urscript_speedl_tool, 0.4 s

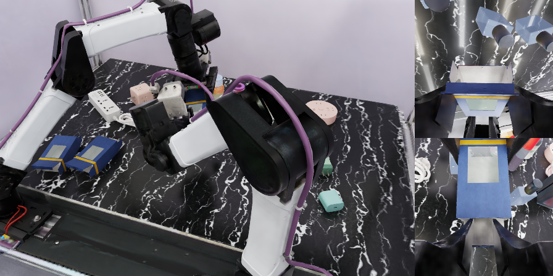R -39 521 653, 25 31 92, 95 -27 -17, 26. L -25 507 753, 24 97 3, 96 -23 -17, 62. Camera 651, 0 63 78, 100 0 0

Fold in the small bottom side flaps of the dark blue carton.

speedl(in_tool([-0.008, 0.006, -0.061, -0.01, 0.00, 0.01]), a=5) # right
rq_move(183) # right
speedl(in_tool([0.000, 0.000, 0.000, 0.00, 0.00, 0.00]), a=5) # left
rq_move(87) # left
